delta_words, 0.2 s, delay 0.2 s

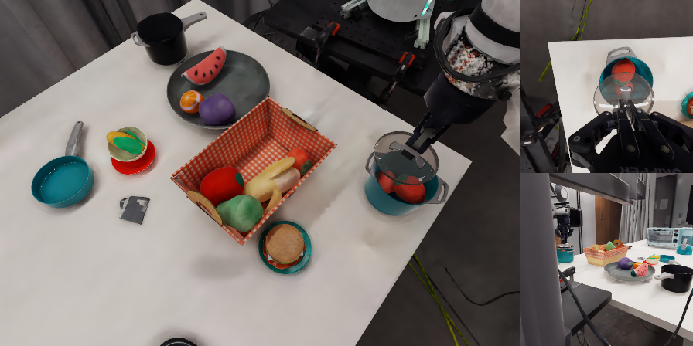R 260 414 253, 1 100 -2, -70 -1 -72, 11. Camera 550, 0 89 45, 100 0 0

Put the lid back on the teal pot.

R right 8 down 7 near 18 tipaway 1 cw 2 close 11
